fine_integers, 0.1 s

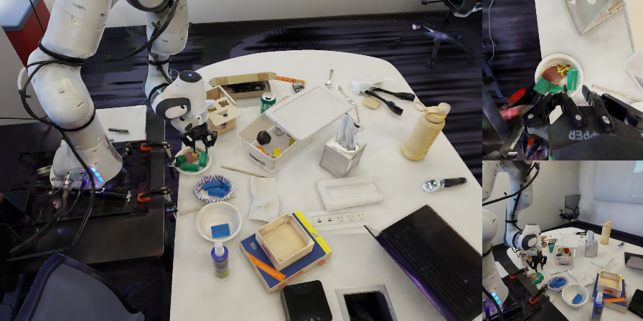R 326 130 79, 0 -1 -100, 99 -14 0, 42. Camera 353 -753 1087, 9 62 -78, 99 -14 0
32557,13038,7933,23713,20530,-43,4170

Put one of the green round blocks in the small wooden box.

32717,13336,5194,23744,20481,-30,4195
